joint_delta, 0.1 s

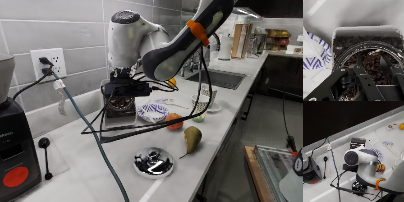R joints -14 16 11 -118 -45 143 90, 645 -92 124, 26 -39 -88, 85 52 2, 34. Camera 363 493 413, 23 -89 -40, -96 -27 3

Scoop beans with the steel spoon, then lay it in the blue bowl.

R501512495504488509510499
